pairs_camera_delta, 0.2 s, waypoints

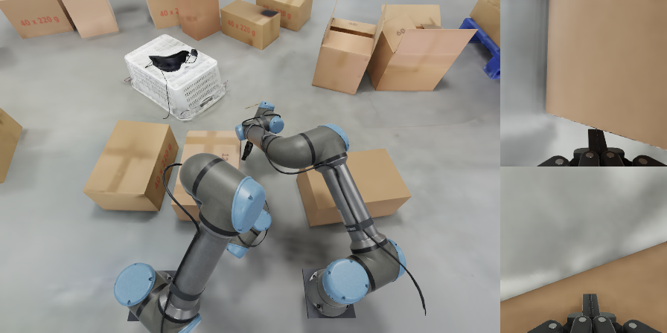R -33 -46 1423, -37 84 41, -2 43 -90, 0. L -42 217 1236, -29 7 96, 3 -100 8, 0. Camera 1222, 0 -56 -83

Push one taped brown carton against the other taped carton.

R: position x=-5 y=+9 z=+14 rotation rx=+0.0 ry=+0.1 rz=-0.1 | L: position x=-5 y=+11 z=+16 rotation rx=+0.4 ry=-0.3 rz=-0.6 grip=-1
